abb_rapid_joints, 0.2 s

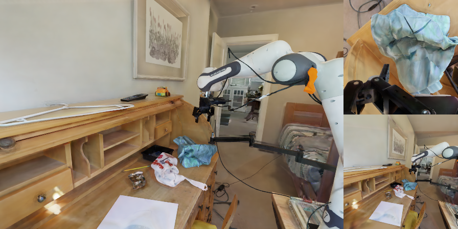R joints -26 25 -17 -87 7 117 3, 544 -451 277, 6 -6 -100, 71 70 0, 84. Camera 403 610 550, 31 -93 -21, -95 -32 3
MoveAbsJ [-26.0,24.6,-16.6,-87.3,6.8,117.1,2.8], vmax, fine, tool0;
g_MoveTo 84.2;

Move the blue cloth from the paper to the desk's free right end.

MoveAbsJ [-26.1,25.2,-16.5,-86.5,6.9,117.0,2.7], vmax, fine, tool0;
